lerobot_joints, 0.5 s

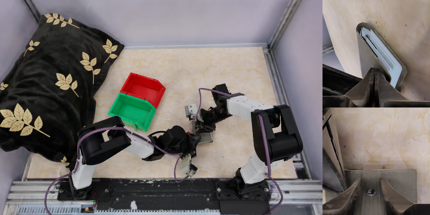R joints 14 94 48 -36 -44 -78, 247 -149 42, -7 71 -70, 100 8 -2, 19. L joints -66 118 50 35 11 97, 205 -153 31, 16 -83 -53, -10 52 -85, 0. Camera -161 -34 953, 49 4 -87, 0 -100 -4
{"right_j1.pos": 13.7, "right_j2.pos": 93.6, "right_j3.pos": 48.1, "right_j4.pos": -36.1, "right_j5.pos": -43.8, "right_j6.pos": -77.8, "right_grip.pos": 23, "left_j1.pos": -66.4, "left_j2.pos": 117.7, "left_j3.pos": 49.7, "left_j4.pos": 35.3, "left_j5.pos": 10.9, "left_j6.pos": 97.3, "left_grip.pos": 0}

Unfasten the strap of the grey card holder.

{"right_j1.pos": 21.8, "right_j2.pos": 91.7, "right_j3.pos": 51.7, "right_j4.pos": -38.8, "right_j5.pos": -30.3, "right_j6.pos": -70.2, "right_grip.pos": 0, "left_j1.pos": -66.4, "left_j2.pos": 117.8, "left_j3.pos": 49.7, "left_j4.pos": 34.1, "left_j5.pos": 10.9, "left_j6.pos": 97.2, "left_grip.pos": 0}
